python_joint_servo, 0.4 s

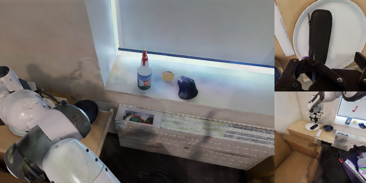R joints 19 59 -2 -66 4 136 66, 779 246 115, 20 10 -97, 77 59 22, 85. Camera 9 -3 988, 53 -30 -79, -49 -87 0
arm.servo_j([0.324, 1.023, -0.034, -1.153, 0.076, 2.373, 1.148])
arm.gripper.move(0.085)

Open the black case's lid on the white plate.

arm.servo_j([0.320, 1.070, -0.035, -1.070, 0.079, 2.328, 1.158])
